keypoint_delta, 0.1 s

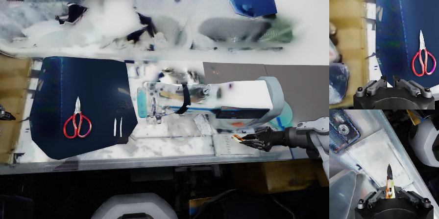R 415 761 214, -47 87 15, -46 -10 -88, 18. L -401 688 238, 24 96 11, 97 -25 4, 14. Camera 829, 13 91 40, 99 -14 0

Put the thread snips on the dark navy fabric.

R433500490482491493503498523 L500500500504499500495501500
